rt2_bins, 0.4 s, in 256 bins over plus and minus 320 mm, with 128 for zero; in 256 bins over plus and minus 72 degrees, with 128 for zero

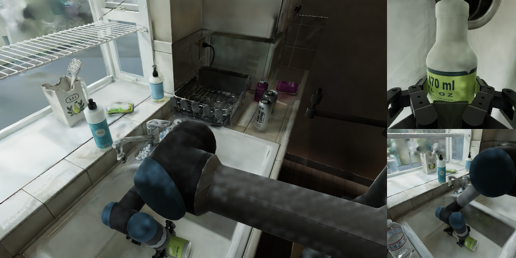R 515 89 -218, -6 -32 -95, 15 -94 31, 64. Camera 240 399 672, 37 -69 -62, -88 -48 0

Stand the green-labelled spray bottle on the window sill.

0 142 140 151 125 107 135 135
